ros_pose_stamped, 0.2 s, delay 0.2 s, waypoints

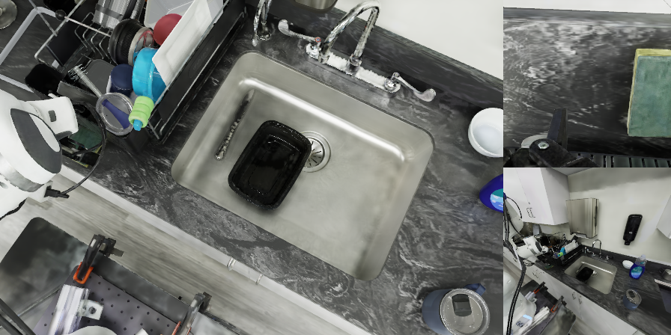R 349 250 79, 17 -3 -98, -4 100 -4, 87. Camera 255 -222 943, 26 15 -95, 48 -88 0
pose: {position: {x: 0.3494, y: 0.2503, z: 0.0794}, orientation: {x: -0.019, y: 0.996, z: -0.018, w: 0.087}}
gripper: {position: 0.0868}

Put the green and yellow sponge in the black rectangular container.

pose: {position: {x: 0.3579, y: 0.2847, z: 0.0734}, orientation: {x: -0.023, y: 0.996, z: 0.000, w: 0.090}}
gripper: {position: 0.0872}
